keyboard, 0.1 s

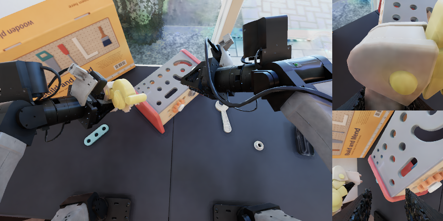R 51 377 238, -73 60 32, 64 77 0, 35. L -173 415 205, 55 68 49, 71 -7 -70, 37. Camera 614, -2 92 39, 100 3 0

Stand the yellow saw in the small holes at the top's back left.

L> d5 r4 w6 i2 l2 x37
